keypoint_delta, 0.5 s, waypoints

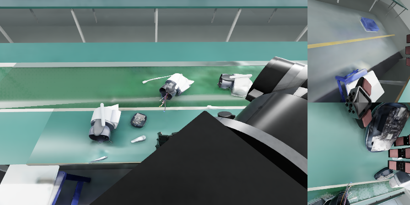R 128 880 360, -42 80 -44, -79 -8 61, 82, tips -37 88 161, 13 184 206, -5 201 175, -8 217 144. L -661 682 -72, -36 65 66, 86 -4 51, 117, tips -33 -92 163, 54 -218 212, 49 -244 186, 46 -262 154. Base. Head -40 52. Camera 908, 0 78 62, 100 -1 0

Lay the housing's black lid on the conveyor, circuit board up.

R503466500497499504504500498i499499500m500500500r500499499 L500500500504499503496499498t500500500i501500500m501500500r500500500 B500500500 E500501
